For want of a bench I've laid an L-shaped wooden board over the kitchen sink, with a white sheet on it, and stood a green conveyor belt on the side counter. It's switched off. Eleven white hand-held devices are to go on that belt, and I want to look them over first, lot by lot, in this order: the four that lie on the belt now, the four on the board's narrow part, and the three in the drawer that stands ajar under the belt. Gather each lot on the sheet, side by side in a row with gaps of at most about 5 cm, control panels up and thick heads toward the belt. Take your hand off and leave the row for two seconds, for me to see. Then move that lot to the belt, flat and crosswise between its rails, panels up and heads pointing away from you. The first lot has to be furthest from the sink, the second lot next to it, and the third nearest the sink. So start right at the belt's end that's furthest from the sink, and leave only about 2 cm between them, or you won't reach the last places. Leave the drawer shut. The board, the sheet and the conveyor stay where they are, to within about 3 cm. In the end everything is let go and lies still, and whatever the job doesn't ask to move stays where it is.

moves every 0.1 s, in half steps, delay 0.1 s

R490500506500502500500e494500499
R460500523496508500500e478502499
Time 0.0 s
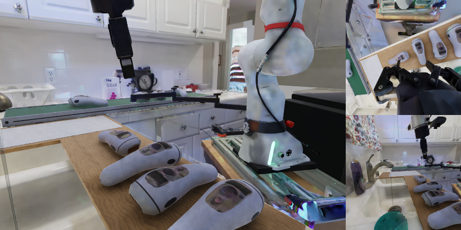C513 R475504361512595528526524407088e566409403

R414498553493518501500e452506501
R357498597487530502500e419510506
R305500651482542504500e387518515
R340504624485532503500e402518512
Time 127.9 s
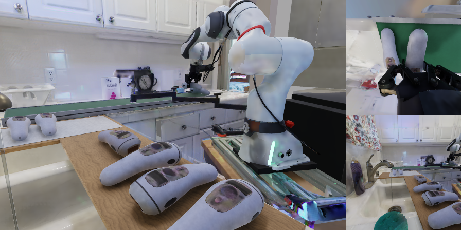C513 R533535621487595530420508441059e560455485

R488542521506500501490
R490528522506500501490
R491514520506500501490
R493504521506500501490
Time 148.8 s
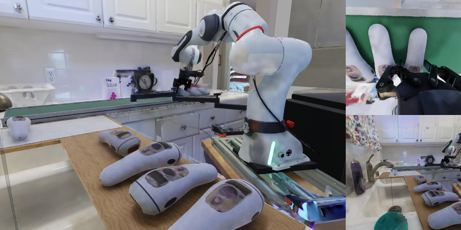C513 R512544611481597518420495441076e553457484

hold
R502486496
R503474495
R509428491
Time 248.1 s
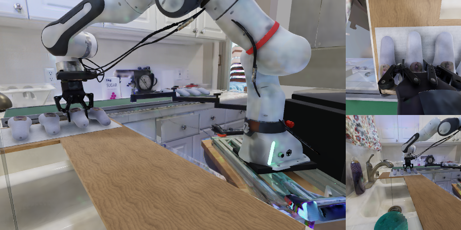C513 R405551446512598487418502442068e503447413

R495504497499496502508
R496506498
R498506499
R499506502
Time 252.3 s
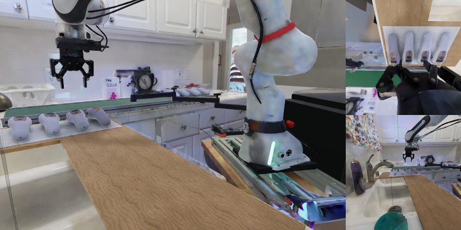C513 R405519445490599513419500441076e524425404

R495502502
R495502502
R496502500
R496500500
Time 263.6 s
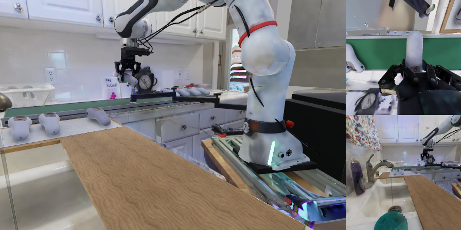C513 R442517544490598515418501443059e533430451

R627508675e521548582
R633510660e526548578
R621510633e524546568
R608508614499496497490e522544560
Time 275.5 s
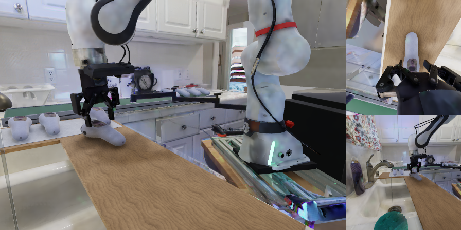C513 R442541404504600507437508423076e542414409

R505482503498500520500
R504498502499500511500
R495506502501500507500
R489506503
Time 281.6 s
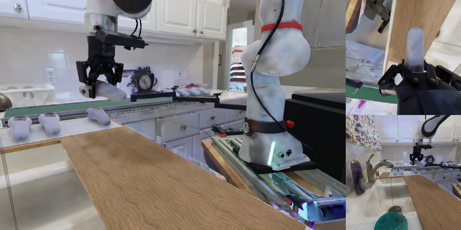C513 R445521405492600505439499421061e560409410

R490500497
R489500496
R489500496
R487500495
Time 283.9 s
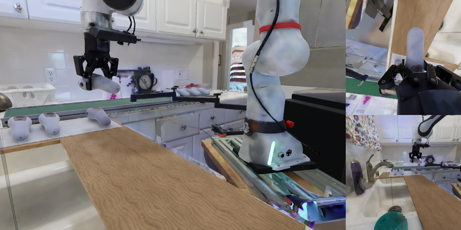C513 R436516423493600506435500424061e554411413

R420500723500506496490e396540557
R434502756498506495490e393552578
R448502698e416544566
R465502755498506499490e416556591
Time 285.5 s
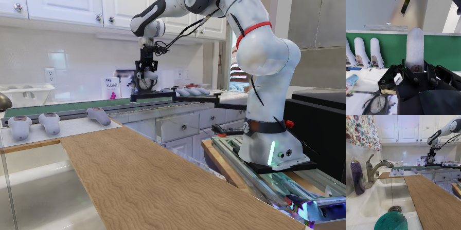C513 R463515565499600509420504440061e535438462

R589522615e525564571
R540518568e512548545
R501514530
R483510511
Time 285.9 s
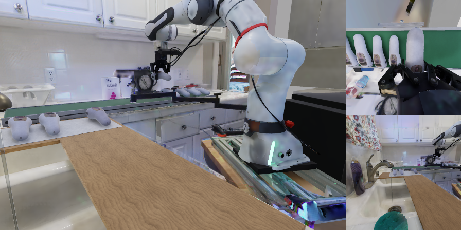C513 R480517582498600508419503442061e539445471

R481508506
R489508508
R496510511
R500510512
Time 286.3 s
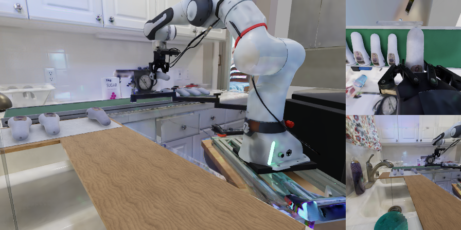C513 R477517582498600508419503441061e538446472

R501510510
R503506506
hold
hold
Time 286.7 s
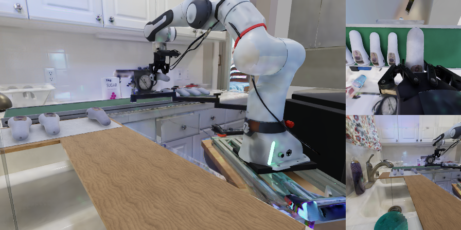C513 R478519583497600508420502441061e538448473

R499494497
R497496496
R500498496
R500500496
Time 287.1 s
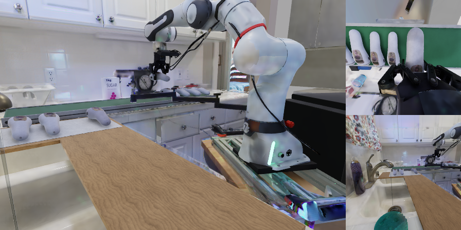C513 R477518584497600508420502440061e538448473

R502500496
R502500496
R502500496
hold
R501530498
R500560500500502500490
R499576502
R495594509
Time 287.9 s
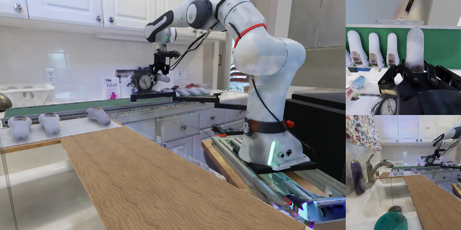C513 R478523582497600506420502440061e538449473

R493602512
R491594513
R491582511
R491568511505504503490
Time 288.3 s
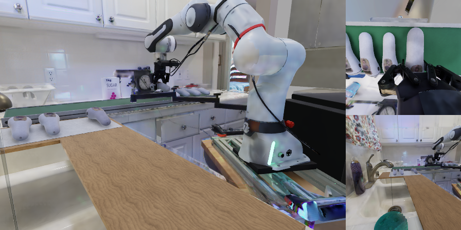C513 R478535583498600506420502440061e537451474

R491550511505504503490
R491538509505504503490
R491522509
R491514509
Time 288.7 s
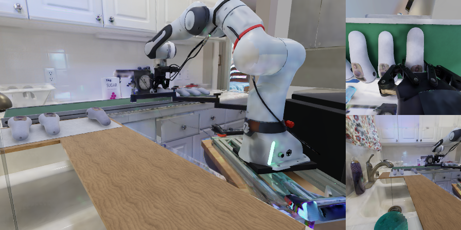C513 R478543583498600506420502440061e537453476

R491508509
R491506509
R492506507504504502515
R492506507504504502515
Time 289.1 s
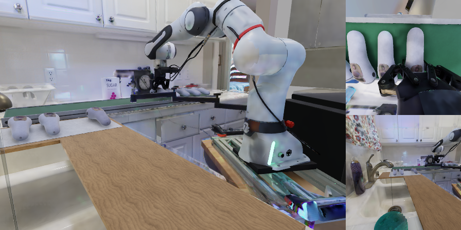C513 R478543583498600506420502440061e537454476

R493506505504502502515
R495508504502502501509
R498510499
R501510498
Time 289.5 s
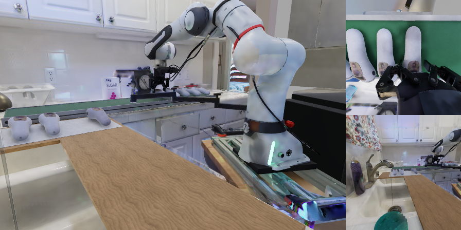C513 R476543584496600508419502441076e536454476

R503508499
R503504499
hold
hold
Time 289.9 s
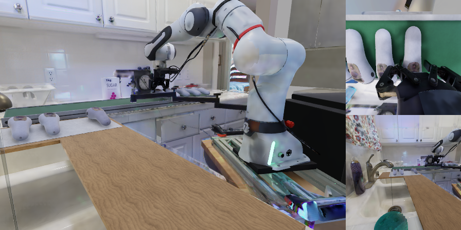C513 R476544584497600508419502442076e536454476

hold
R502484501
R503470499
R502422496
R504376493
R506388489
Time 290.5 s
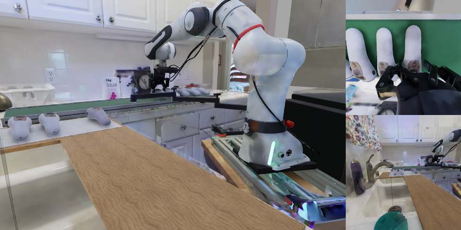C513 R476539585496600509419502442076e537453475

R508416486
R509458484
R508488486
R509500489
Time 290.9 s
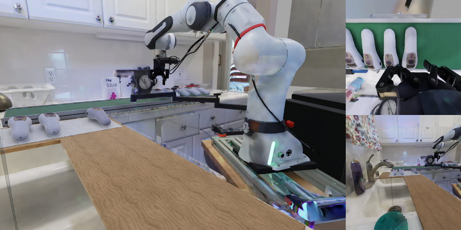C513 R476528585495599510419502442076e538449474

R507498492
R503496495
R501496498
R500494500
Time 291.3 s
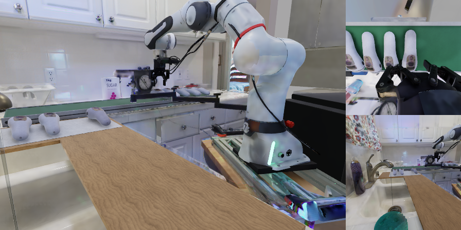C513 R477529583497600507419502442076e538449474

R499494502
R499494502
R499496502
hold
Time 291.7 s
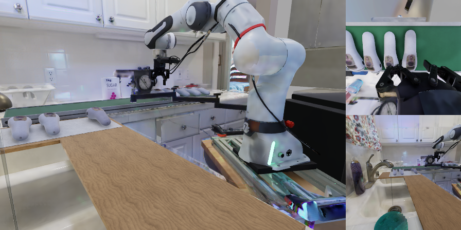C513 R477528583497600507419502442076e537449474

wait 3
R489502491e497494494
R456504464e487486482
R410506423503500499500e471470461
R362510369e459452434
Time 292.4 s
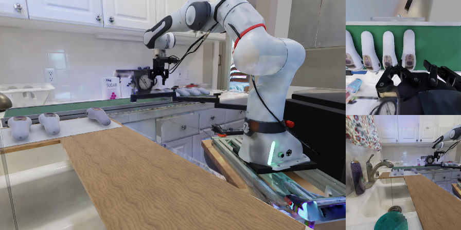C513 R474528582497600507419502441076e536449472

R325512312506502501500e451430407
R369508348507502499500e467436420
R374508314510502499500e473424403
R381510281509502500500e483414390
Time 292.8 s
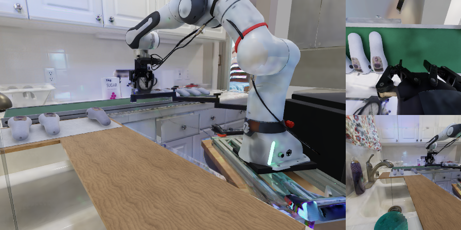C513 R445530556496600508420502440076e527443461

R377516229511502501500e492404370
R418512284511502501500e501420395
R433512257510500503500e512418388
R453514246509500505500e528418387
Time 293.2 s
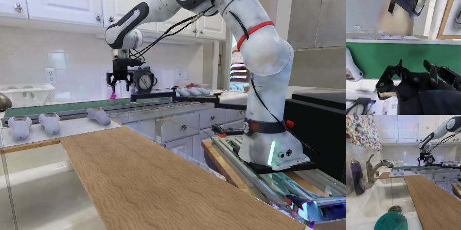C513 R427533524496599510420502440076e523436448

R468518222510498508500e538418382
R490512291508498507500e538434411
R505512297508498507500e544438417
R521510325507498508500e550446430
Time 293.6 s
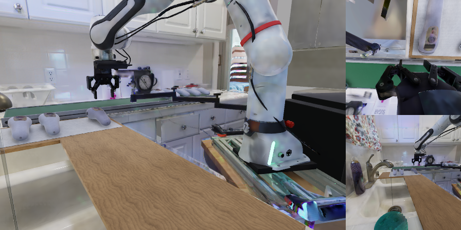C513 R417536483494599511420502439076e524427432

R527510344507498508500e550452438
R526508378505498507500e542462452
R524502427505498507500e534472471
R520496472504500505500
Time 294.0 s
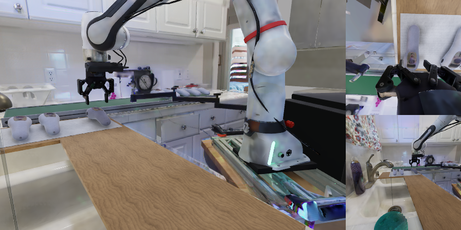C513 R419538462492599512421501439076e528423425

R516494500504500505500
R510496508504500505500
R507496504504498505500
R504498500504498505500
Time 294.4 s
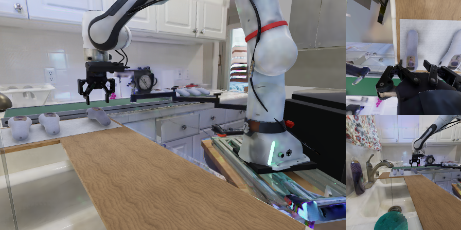C513 R420537462492599512421501439076e530422424

R505498498
R505498496
R502498496
hold
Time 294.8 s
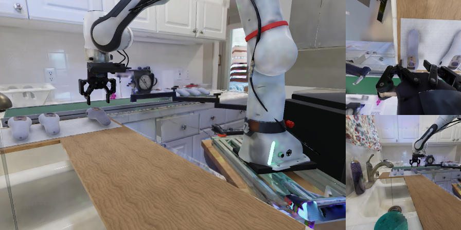C513 R421537462490599514421501439076e530421424

hold
hold
hold
hold
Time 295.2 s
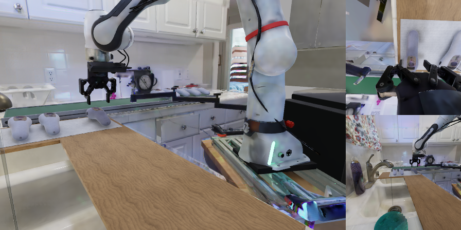C513 R421537462490599514421500439076e531421424

R495522502
R494542503500498500500
R493562505
R490576506
R489580508
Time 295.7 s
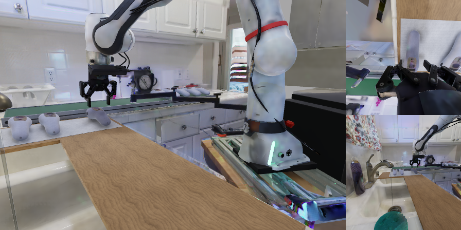C513 R421541462489598514421500438076e530422424

R486576508
R486562508
R486548508
R488530509
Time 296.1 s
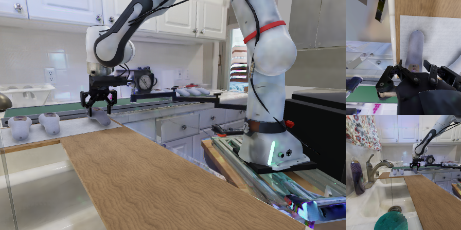C513 R421550462489599513422500438076e526425425

R488518509
R491510509
R494506506
R494506506500500500460
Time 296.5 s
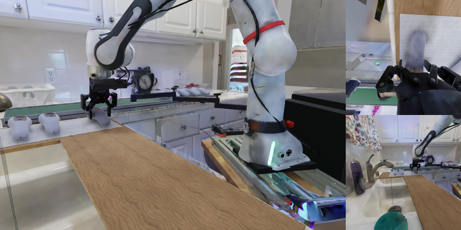C513 R421552462489599513422500438076e524426426

R494506506501500498460
R494506506501500498460
R494506506501500498460
R494506506501500498460
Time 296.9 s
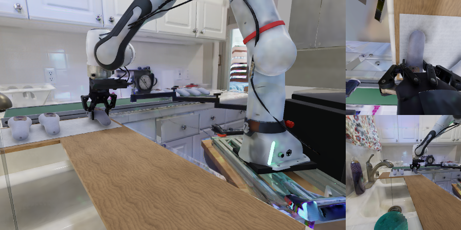C513 R421552462489599513422500438058e524426426

R494506506501500498460
R494506506501500498460
R494506506
R494506506
R494506506
R495506504
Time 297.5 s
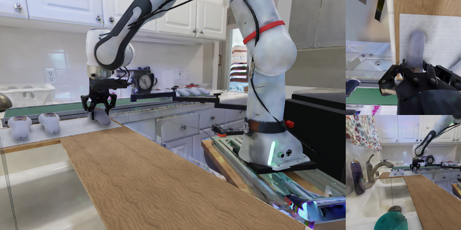C513 R421552462489599513422500438058e524426426

R494494503
R494480503
R499432497
R505384491
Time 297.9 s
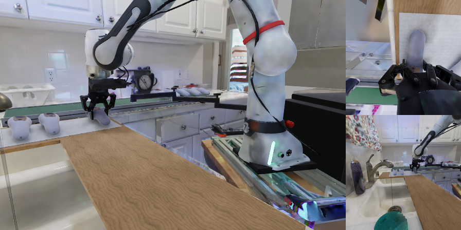C513 R420552463490599514421501438058e524426426

R508388486
R512406482
R516438479
R519466478
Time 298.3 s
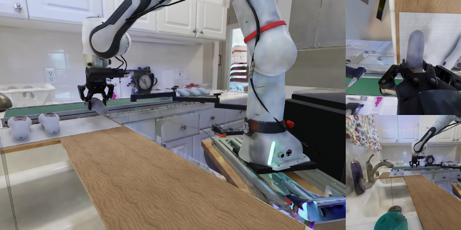C513 R418541464490598515421502439058e527424425

R518480480
R513488484
R510490490
R505492496
